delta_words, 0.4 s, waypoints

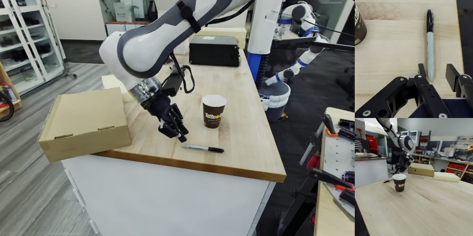R 16 386 469, 58 81 -12, -20 0 -98, 35. Camera 439, -1 56 83, 100 1 0

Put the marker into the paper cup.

R right 25 down 40 near 6 tipleft 1 close 1
